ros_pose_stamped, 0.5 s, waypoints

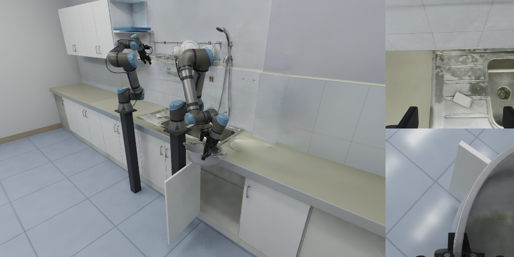R -142 -756 876, -20 33 -92, 75 65 8, 7. L 380 439 1341, 48 0 -88, -1 -100 0, 87. Camera -1088 -1492 1600, 69 61 -39, 66 -75 0
right_pose: {position: {x: -0.1417, y: -0.7555, z: 0.8756}, orientation: {x: -0.400, y: -0.895, z: -0.114, w: 0.160}}
right_gripper: {position: 0.0075}
left_pose: {position: {x: 0.3798, y: 0.4388, z: 1.3414}, orientation: {x: -0.969, y: 0.004, z: -0.248, w: 0.001}}
left_gripper: {position: 0.0871}

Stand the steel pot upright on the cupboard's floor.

right_pose: {position: {x: -0.1466, y: -0.8192, z: 0.6863}, orientation: {x: -0.521, y: -0.833, z: -0.107, w: 0.155}}
right_gripper: {position: 0.0002}
left_gripper: {position: 0.0872}
